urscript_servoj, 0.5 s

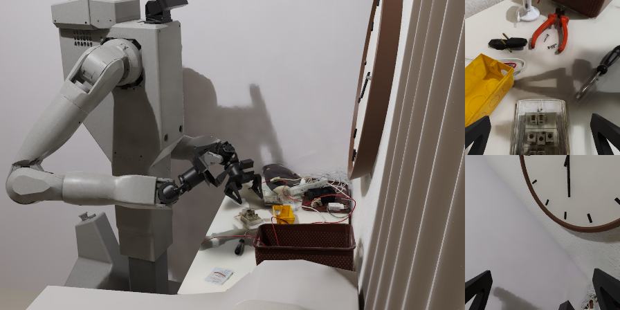R joints 31 -33 7 123 -79 1 40, 382 -145 301, 61 64 47, 71 -19 -67, 89. L joints -22 6 -17 -119 -15 36 26, 428 8 94, 66 -53 -54, -62 -78 0, 89. Camera 970 -1651 895, -32 88 -34, 94 35 0
servoj([0.5339, -0.5816, 0.1137, 2.1454, -1.3815, 0.0100, 0.7004]) # right
rq_move(1) # right
servoj([-0.3821, 0.1090, -0.2946, -2.0721, -0.2574, 0.6240, 0.4506]) # left
rq_move(4) # left

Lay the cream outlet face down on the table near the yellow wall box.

rq_move(0) # right
servoj([-0.3889, 0.0877, -0.2845, -2.0744, -0.2613, 0.5987, 0.4639]) # left
rq_move(0) # left
